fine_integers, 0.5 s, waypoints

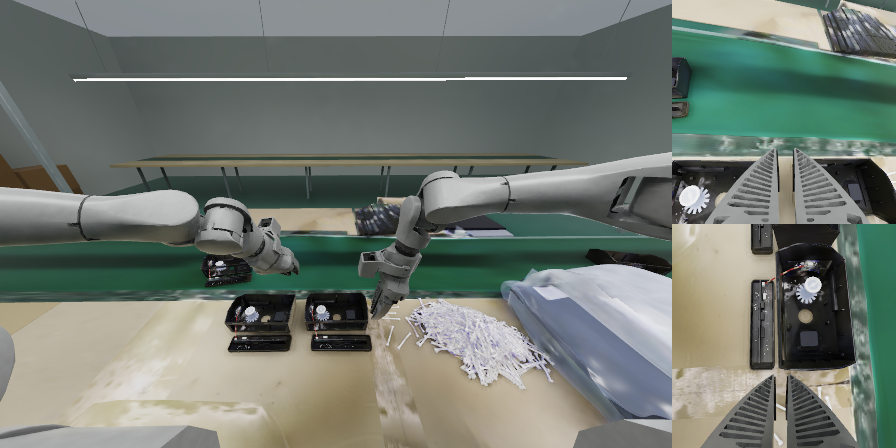R 267 -91 94, 3 21 -98, 100 -2 2, 13. L 367 165 169, 57 -16 -81, -3 -98 17, 19. Base. Camera -121 25 595, 89 0 -46, -1 -100 0
26671,-9132,9416,-21361,-21068,-2517,1344,36729,16513,16898,28325,358,8871,1882,0,0,0

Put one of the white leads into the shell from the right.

30012,-14146,8661,-22441,-21328,-714,1322,39252,20720,20603,28305,364,8908,2036,0,0,2
